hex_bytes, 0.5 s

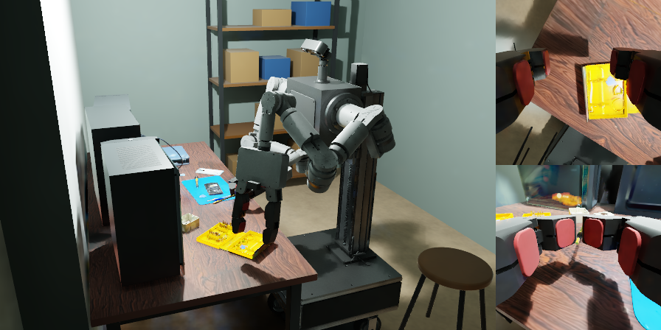R -62 779 1769, -73 20 -65, -66 -2 75, 2. L 19 739 1345, -12 97 -20, -76 4 64, 106. Camera 852, 0 34 94, 100 0 0

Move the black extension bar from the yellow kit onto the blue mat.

693DCD54A61588F8B6FFF800800800800800800000
